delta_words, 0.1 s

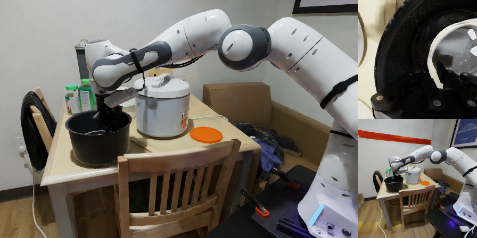R -257 416 808, 3 99 10, -56 10 -82, 21. Camera 506, 2 40 91, 100 -5 0

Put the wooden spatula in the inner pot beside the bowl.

R right 4 down 1 near 3 tipnear 1 tipright 1 close 1
